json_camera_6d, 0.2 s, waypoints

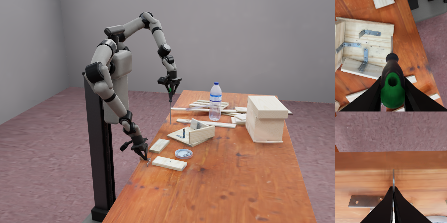R -119 245 1746, 34 90 26, 21 -35 91, 1. L 24 -113 1953, 0 94 34, -79 -21 58, 24. Camera 847, 0 -94 -34
{"right": {"position": [-0.119, 0.245, 1.746], "rotation": [-0.916, 0.255, 0.310, 0.213, -0.346, 0.914], "gripper": 0.001}, "left": {"position": [0.024, -0.113, 1.953], "rotation": [-0.617, 0.268, -0.740, -0.787, -0.214, 0.579], "gripper": 0.024}}

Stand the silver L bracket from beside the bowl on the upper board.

{"right": {"position": [-0.118, 0.246, 1.743], "rotation": [-0.918, 0.255, 0.304, 0.209, -0.340, 0.917], "gripper": 0.000}, "left": {"position": [0.024, -0.113, 1.953], "rotation": [-0.615, 0.269, -0.741, -0.788, -0.213, 0.577], "gripper": 0.013}}
